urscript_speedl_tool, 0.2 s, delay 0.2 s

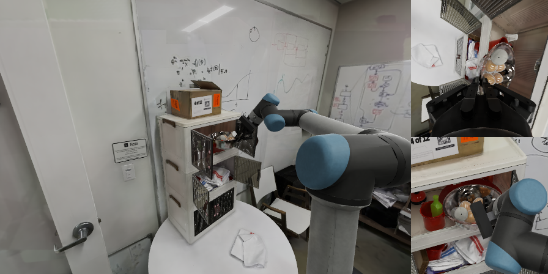R 186 303 906, -45 80 39, -61 -59 52, 9. Camera 1009, 0 31 95, 100 1 0

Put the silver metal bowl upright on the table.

speedl(in_tool([0.204, -0.136, -0.131, -0.12, 0.25, -0.31]), a=5)
rq_move(255)
